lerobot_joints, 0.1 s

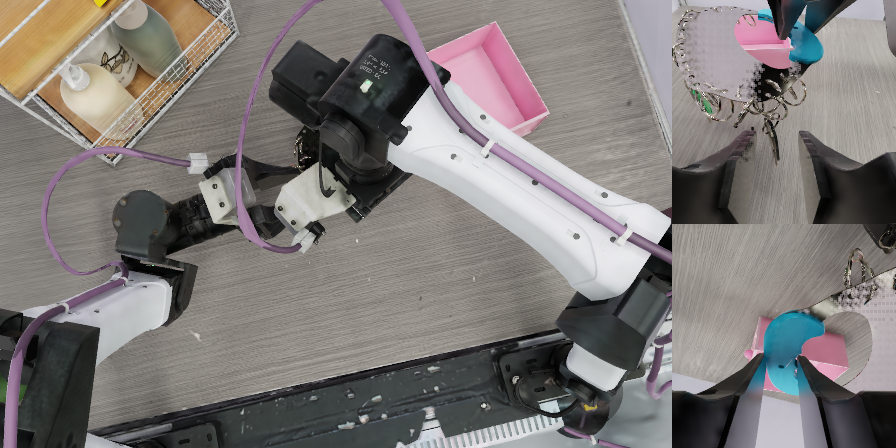R joints 40 117 113 -88 1 -79, 310 -94 169, -1 -3 -100, 87 49 -3, 28. L joints -23 110 37 74 58 -1, 313 15 132, 15 -99 1, -99 -15 1, 33. Camera 141 5 764, 18 -4 -98, -22 -98 0
{"right_j1.pos": 40.3, "right_j2.pos": 116.5, "right_j3.pos": 112.7, "right_j4.pos": -88.0, "right_j5.pos": 1.2, "right_j6.pos": -79.4, "right_grip.pos": 34, "left_j1.pos": -23.1, "left_j2.pos": 109.9, "left_j3.pos": 36.5, "left_j4.pos": 74.1, "left_j5.pos": 58.0, "left_j6.pos": -1.4, "left_grip.pos": 40}

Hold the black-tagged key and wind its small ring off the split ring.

{"right_j1.pos": 40.3, "right_j2.pos": 116.5, "right_j3.pos": 112.7, "right_j4.pos": -88.0, "right_j5.pos": 1.2, "right_j6.pos": -79.4, "right_grip.pos": 0, "left_j1.pos": -23.3, "left_j2.pos": 110.0, "left_j3.pos": 36.8, "left_j4.pos": 73.7, "left_j5.pos": 57.3, "left_j6.pos": -1.0, "left_grip.pos": 39}
